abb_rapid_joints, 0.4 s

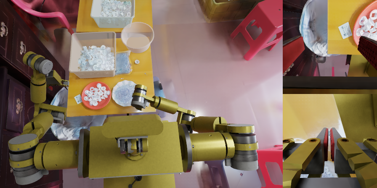R joints -75 113 -161 87 8 -113 6, 304 -35 32, 0 1 -100, -94 35 0, 3. L joints -121 -83 107 -116 -25 144 -32, 402 446 182, -3 2 -100, 2 -100 -2, 83. Camera -41 -17 1286, 33 -2 -94, -6 -100 0
T_ROB_R: MoveAbsJ [-74.9,113.0,-160.8,87.5,7.7,-113.4,6.1], vmax, fine, tool0;
T_ROB_R: g_MoveTo 3.5;
T_ROB_L: MoveAbsJ [-121.0,-82.7,107.4,-116.0,-24.5,143.5,-32.2], vmax, fine, tool0;
T_ROB_L: g_MoveTo 83.0;

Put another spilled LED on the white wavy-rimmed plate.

T_ROB_R: MoveAbsJ [-73.7,114.5,-160.2,89.7,8.4,-117.2,7.0], vmax, fine, tool0;
T_ROB_R: g_MoveTo 0.0;
T_ROB_L: MoveAbsJ [-121.4,-82.7,107.4,-115.7,-24.6,143.7,-32.2], vmax, fine, tool0;
